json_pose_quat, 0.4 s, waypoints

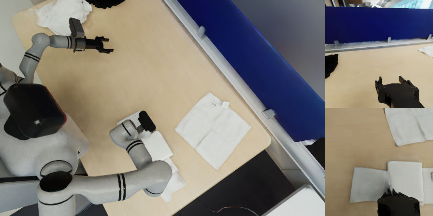R 240 -162 57, 6 -1 -100, -7 -100 0, 9. L 420 333 141, 78 -20 -59, -26 -96 -2, 64. Camera 235 -344 1069, 19 23 -96, 77 -63 0
{"right": {"position": [0.240, -0.162, 0.057], "rotation": [0.002, 0.999, -0.037, 0.031], "gripper": 0.009}, "left": {"position": [0.420, 0.333, 0.141], "rotation": [0.054, 0.883, -0.122, 0.450], "gripper": 0.064}}

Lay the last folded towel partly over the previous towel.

{"right": {"position": [0.229, -0.196, 0.053], "rotation": [0.002, 0.999, -0.036, 0.032], "gripper": 0.000}}
